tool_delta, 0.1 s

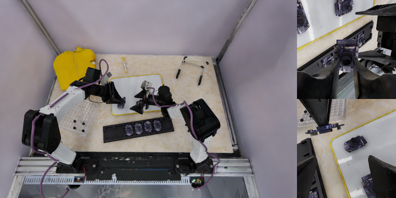R -66 822 410, -97 13 20, 23 23 95, 86. L -141 793 403, 68 70 22, 71 -70 4, 22. Camera 931, 2 89 46, 100 -2 0

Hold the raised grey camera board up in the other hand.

R530483502517521475501 L510520490491503507478
